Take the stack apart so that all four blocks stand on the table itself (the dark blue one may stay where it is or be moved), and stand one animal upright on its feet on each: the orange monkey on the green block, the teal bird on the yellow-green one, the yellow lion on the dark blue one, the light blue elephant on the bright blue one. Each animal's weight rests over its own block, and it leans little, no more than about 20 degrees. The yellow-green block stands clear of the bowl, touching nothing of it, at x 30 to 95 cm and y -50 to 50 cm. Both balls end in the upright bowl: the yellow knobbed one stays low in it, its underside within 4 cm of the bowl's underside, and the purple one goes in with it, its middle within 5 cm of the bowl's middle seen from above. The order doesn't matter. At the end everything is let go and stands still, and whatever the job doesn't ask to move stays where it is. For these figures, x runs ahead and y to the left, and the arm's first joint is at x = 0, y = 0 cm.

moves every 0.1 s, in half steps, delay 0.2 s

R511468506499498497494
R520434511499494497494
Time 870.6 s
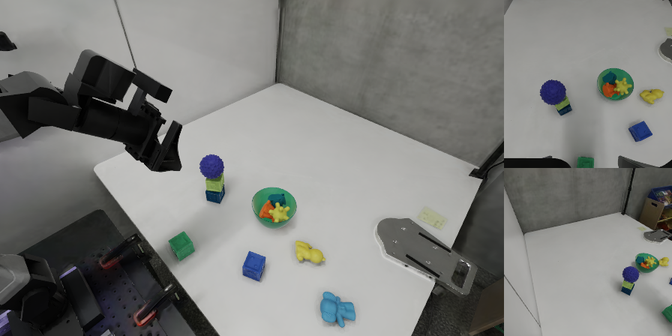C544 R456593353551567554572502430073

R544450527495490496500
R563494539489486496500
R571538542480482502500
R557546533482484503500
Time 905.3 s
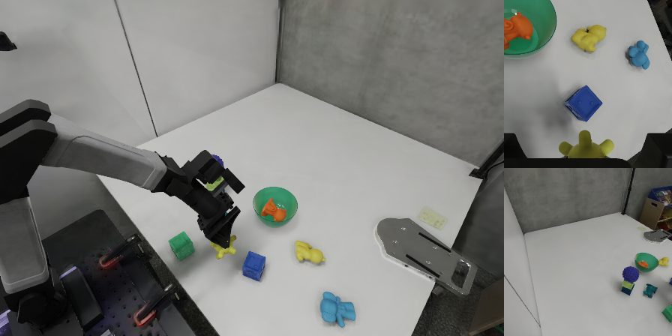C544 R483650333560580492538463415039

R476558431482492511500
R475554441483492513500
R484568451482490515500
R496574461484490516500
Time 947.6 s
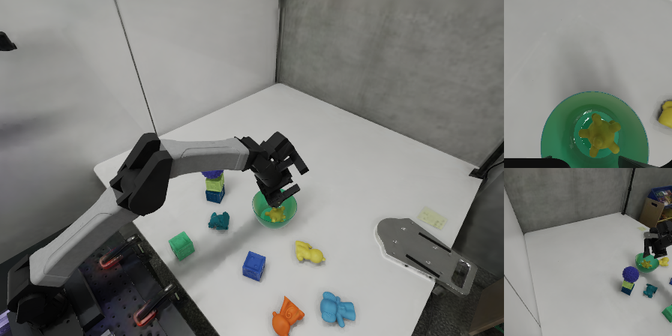C544 R518655380543585530538514408074

R447348552503474484500
R460364544506478483500
R466362548509476480500
R462368538508478482500
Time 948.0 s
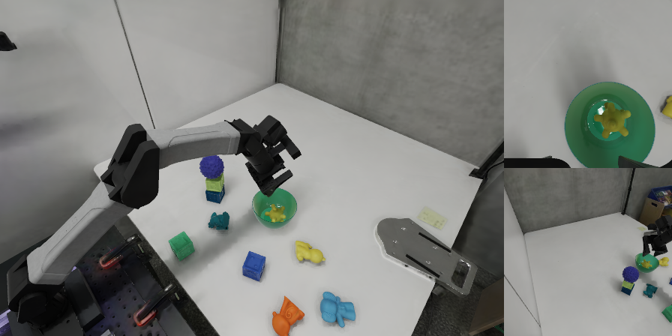C544 R510646385539587531545512412074

R452372531505476485500
R465384529507480485500
R455392528504478487500
R445400526504476489500
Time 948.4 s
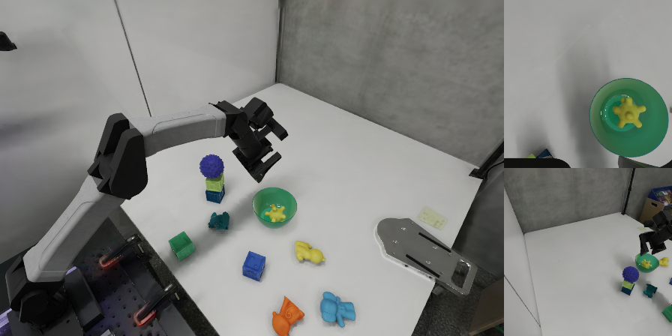C544 R501638390536587534554509417074

R433402525501474490500
R447406521504478489500
R440416516504476489500
R434428510501476492500
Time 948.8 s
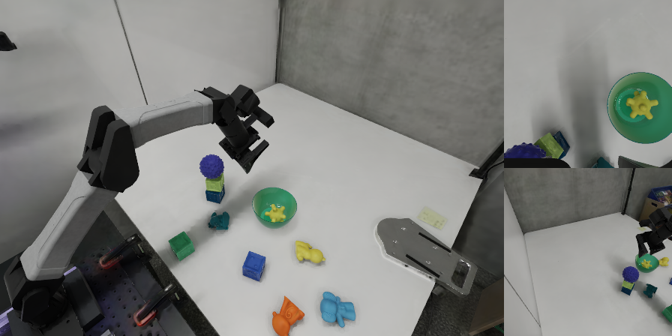C544 R490631395532588535565507424074

R424432509498472493500
R440432510501476492500
R438442509501476492500
R438454503501476492500
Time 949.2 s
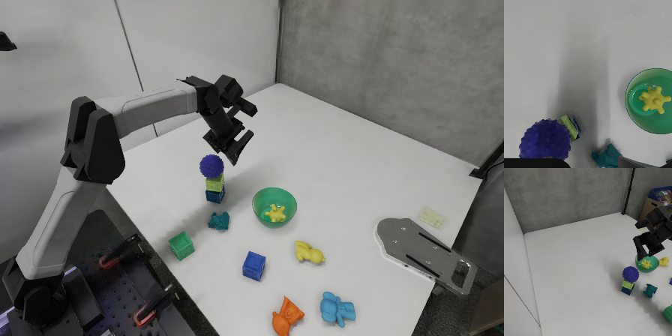C544 R480628396527590535572505431074

R437462500500476494500
R443460507501478492500
R468454508505484491500
R485458508507488492500
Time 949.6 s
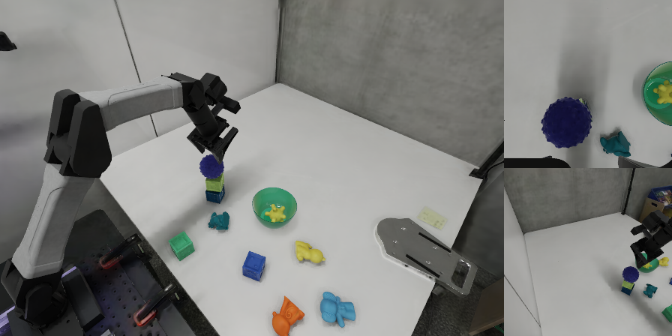C544 R469629397522592532579503439074

R494464504509492492500
R496472505509492492500
R493472508509492492500
R492468510509492492500
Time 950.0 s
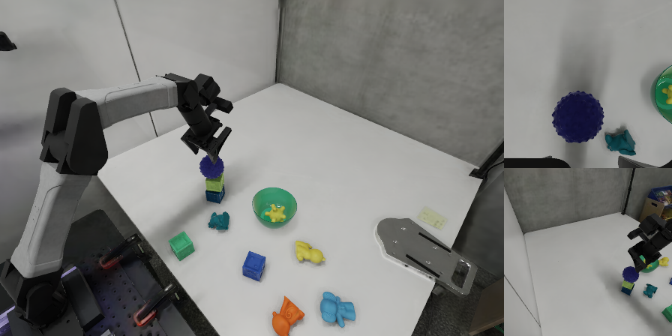C544 R465631398520593532582502443074

R494466511509492492500
R495470509509494492500
R497472510506494494500
R498470508506494494500
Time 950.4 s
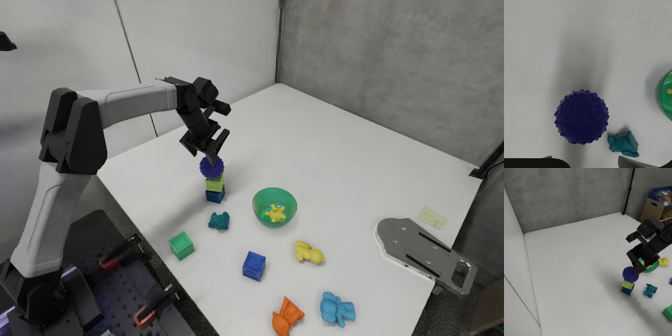C544 R463633399519593532583501445074

R500466506508494494500
R503466505508496494500
R503466505508496494500
R503466505508496494500
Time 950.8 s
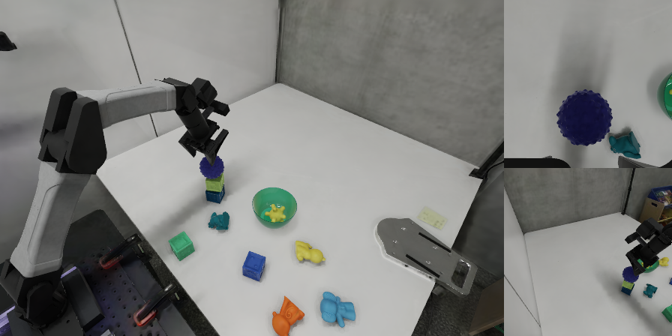C544 R462634399519593532584501445074

R503466505508496494500
R503468503508496494500
R501470503506498496500
R501476503506498496500
R501486503
hold
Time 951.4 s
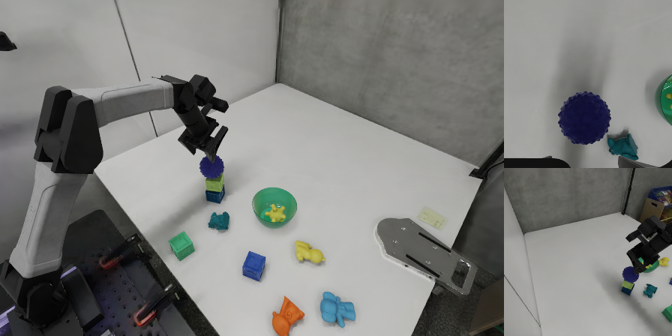C544 R463631399521592534585501447074

R498504499
R498506499
R498506499
hold
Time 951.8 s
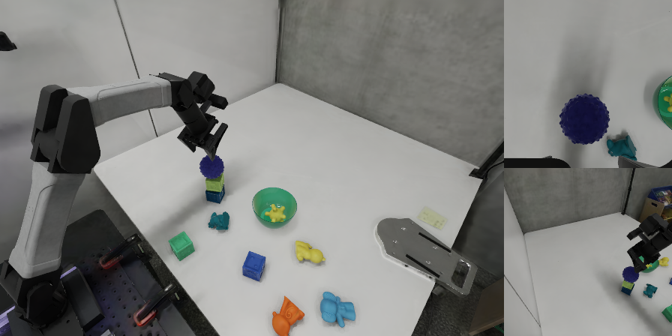C544 R463629400522591536585501447074

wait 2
R504520508
R510538516
R512552521
R511566518494500504500
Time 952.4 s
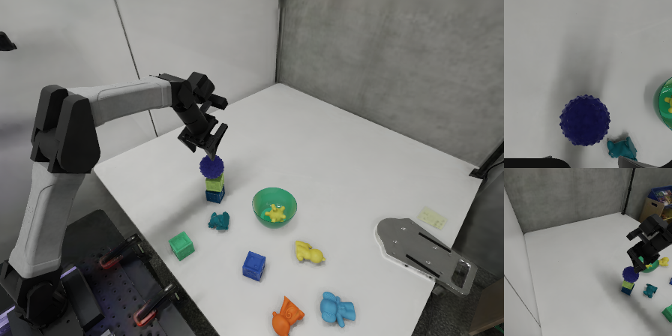C544 R463629401522590537585501447074

R506568513492500506500
R508564515494500504500
R513550519
R513546519
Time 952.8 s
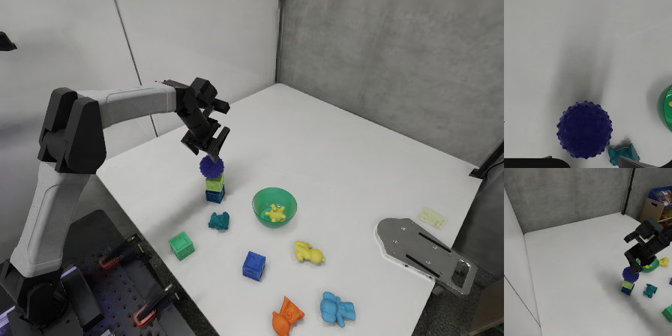C544 R465635402522590536585501447074

R508544513
R509544511
R508538513
R508538513
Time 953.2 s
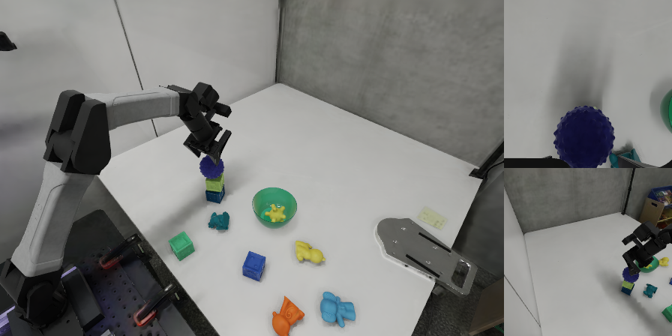C544 R465638404522591536585501447074

R508544509
R506550506492500504500
R503548503492500504500
R503542503492500504500
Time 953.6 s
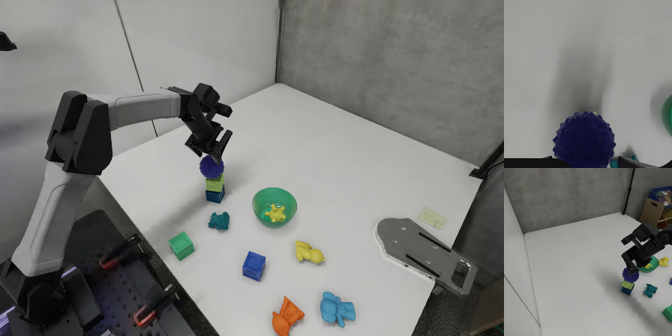C544 R466639405523590538585501447074

R503530503
R503528505
R503528505
R503528505
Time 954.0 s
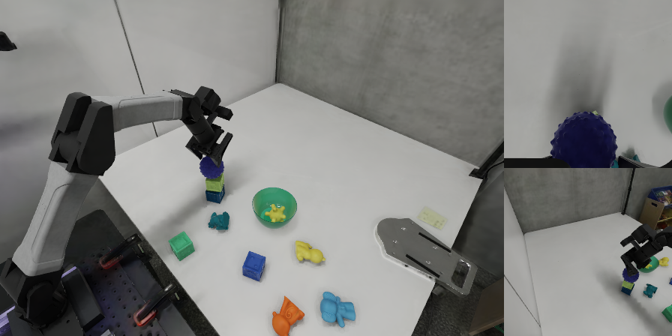C544 R466641405522590537585501447074

R502524501
R501514498
R503510497
R504508495
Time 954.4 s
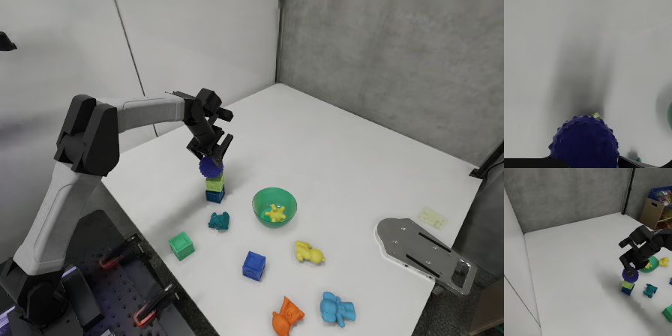C544 R466644406521591536585501448074

R504506495
R502506494
R501504496
R501504496
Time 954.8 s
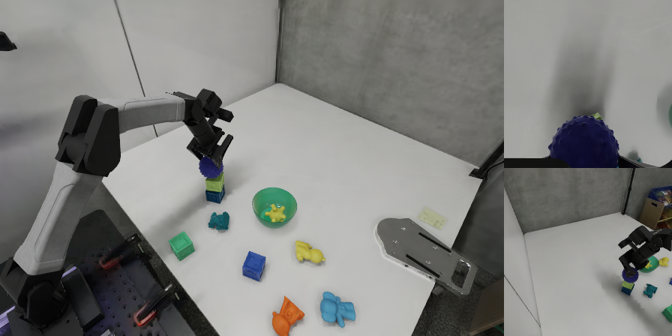C544 R466644406521591536585501448074

R501504496
R501504498
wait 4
R501502498500500500495
R501502498500500500495
R501502498500500500493
R499502497500500500493
R499502497500500500493
R499502497500500500493
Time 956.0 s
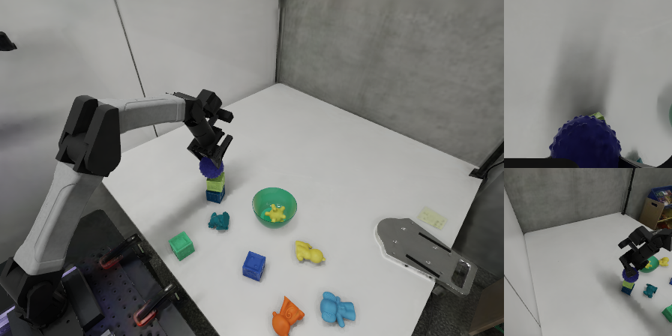C544 R466645406521591536585501448068

R499502497500500500495
R499502497500500500495
R498500499500500500507
hold
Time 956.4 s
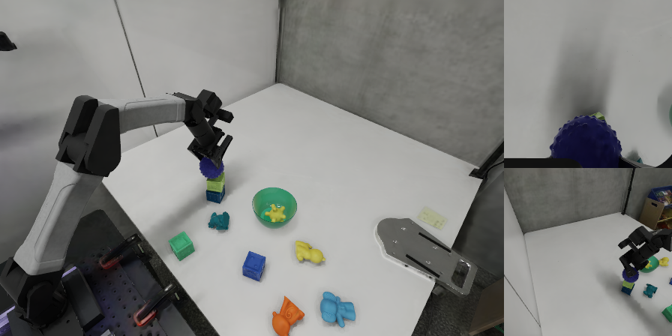C544 R466645406521591536585501448067

hold
hold
R501466498503500499500
R499434497503500497500
R503428497
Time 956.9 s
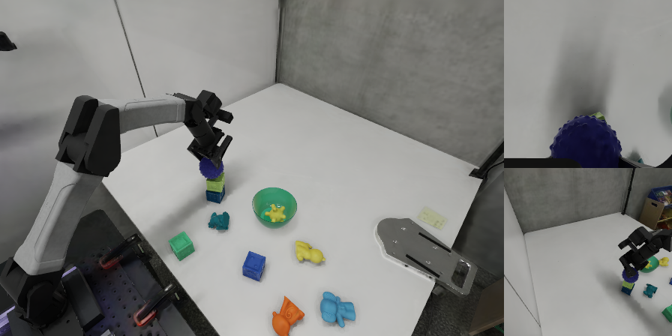C544 R466645406521591536585501448067

R512424502506502496500
R537426504509506492500
R559426505513510492500
R587438505518516489500
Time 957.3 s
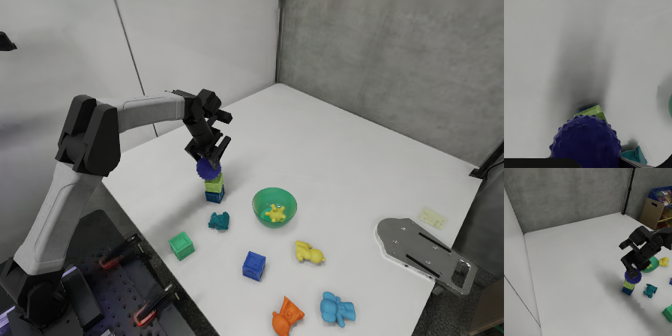C544 R464643403518593531585501448067

R602456497518518489500
R585476496513516492500
R581490497513514492500
R582492499516514490500
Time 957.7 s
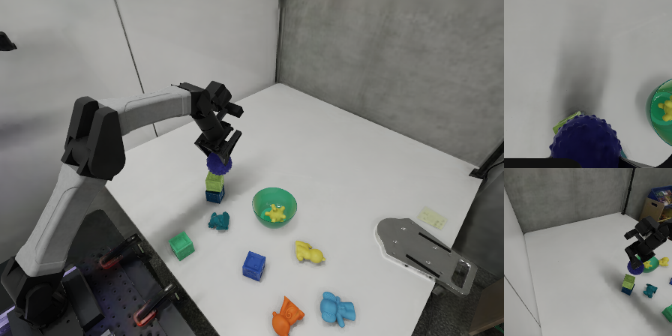C544 R475637401524591533581500441067

R592488496518516489500
R575484495515512492500
R576484491513514492500
R580484492516514488500
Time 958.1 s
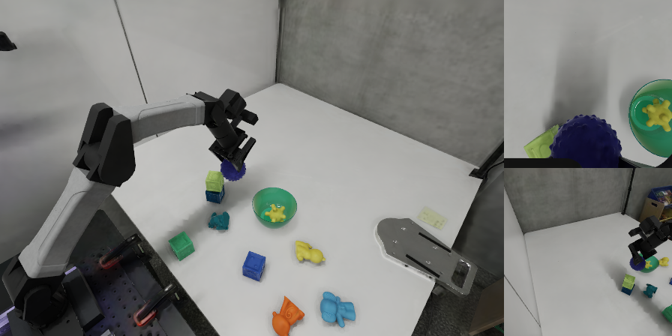C544 R486640398529589534576500435067

R589486491517514487500
R573484490514512490500
R572492479511514493500
R580494482514514490500
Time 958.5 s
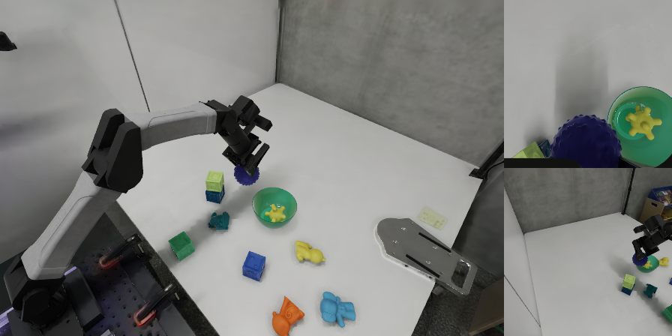C544 R498643393536587535570500429067

R590488481517516487500
R573482484514512490500
R559496481511510493500
R550504489511508493500
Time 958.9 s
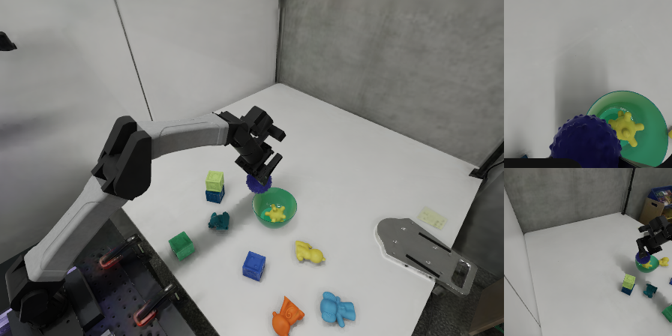C544 R507646389540585534566499424067

R542508493508508494500
R529512488505506497500
R521522494504504499500
R516522501505502497500
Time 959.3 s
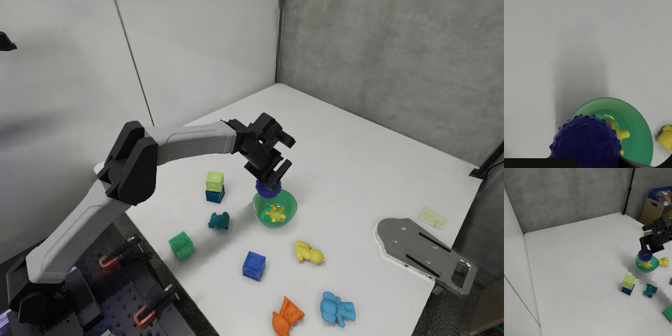C544 R514648386544583535562499422067

R513520504505502497500
R510518503
R510512503
R508510507
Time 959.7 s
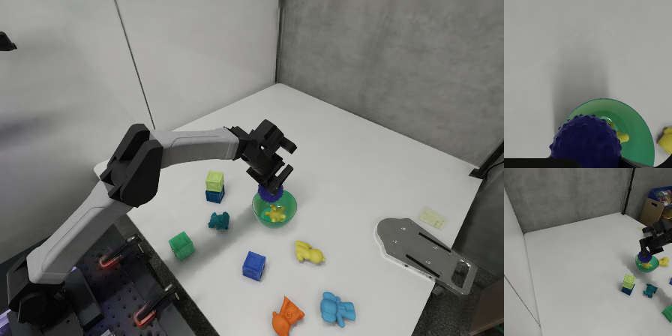C544 R515652386545582535561499421067

R510508509507500498500
R509510511507500498500
R505510510
R505502510
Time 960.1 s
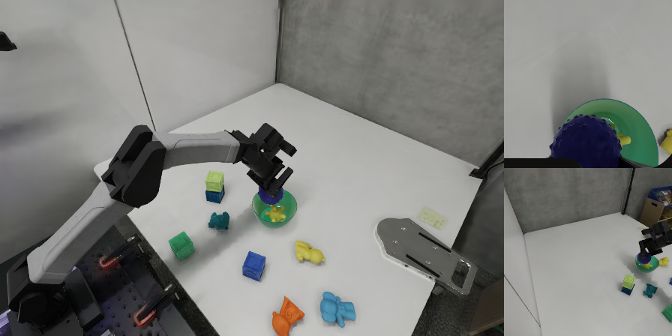C544 R516655386546582535561499421067

R505498510
R505496510
R507494511
R507494511
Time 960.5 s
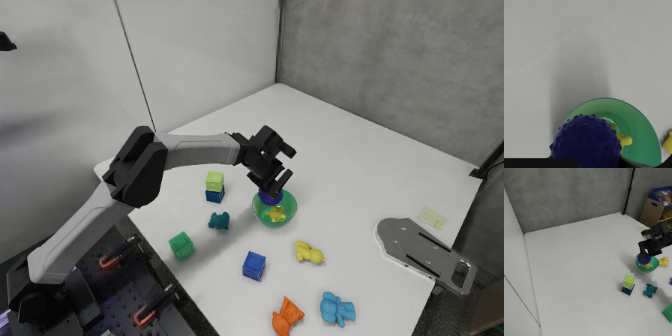C544 R516656386546582535561499421067

R507494511
R508488509505500497500
R510482509506500496500
R510480509506500496500
R506482506
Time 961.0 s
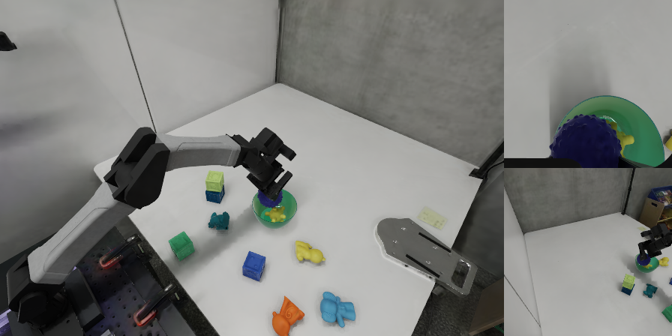C544 R516658386545582535561499421067

R504484506
R503486503
R502490501
R502490501
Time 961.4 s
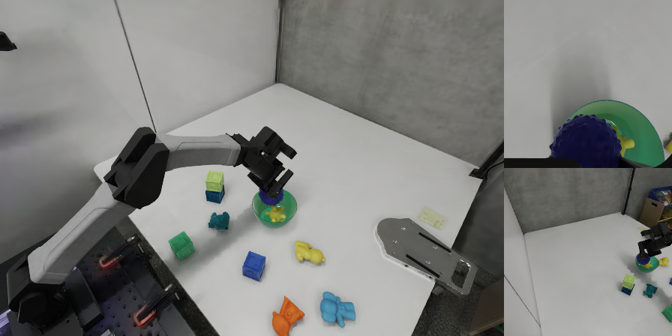C544 R516657387546581536561500421067

R502492501
R502492501
R502492501
R500492500
R502492501
R500492500
R500492500
R502492501
R500494500
R502492501
R500494500
R500460500504500495500
R499426502508500490500
R491446495507500492500
R484480491503500497500
R472530482496500507500
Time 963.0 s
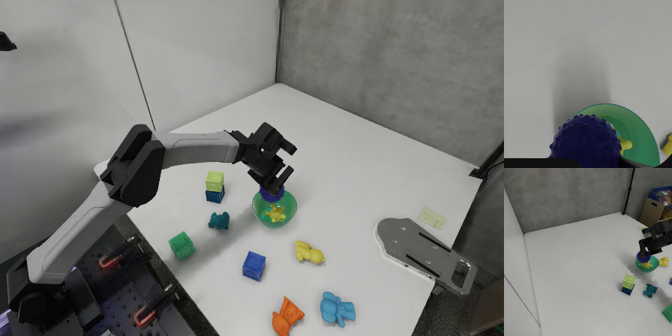C544 R517651387549578538561500421067

R471556480490500511500
R473562481489500513500
R479552487492500510500
R479554487492500510500
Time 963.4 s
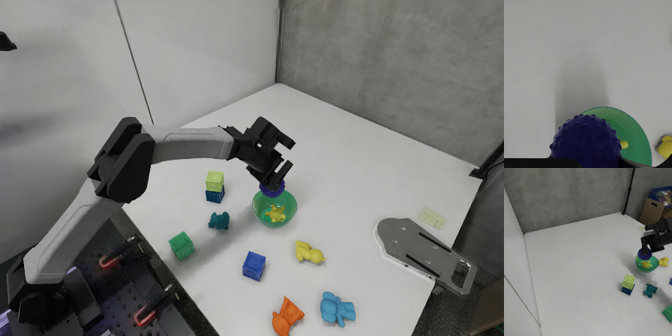C544 R516647387551577540561500421067

R478558484492500510500
R479558487492500510500
R480560485492500510500
R481556487492500510500
